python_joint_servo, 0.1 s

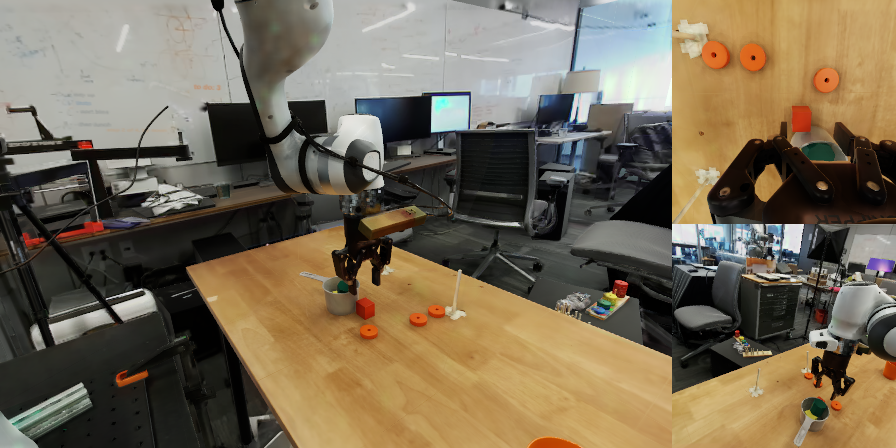R joints -2 41 17 -113 -23 151 -61, 578 161 78, 0 0 -100, -100 -3 0, 61. Camera 207 -354 425, 49 82 -31, 85 -53 -5
arm.servo_j([-0.039, 0.711, 0.292, -1.974, -0.403, 2.627, -1.062])
arm.gripper.move(0.061)

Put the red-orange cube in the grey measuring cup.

arm.servo_j([-0.046, 0.731, 0.298, -1.947, -0.397, 2.618, -1.092])
arm.gripper.move(0.060)
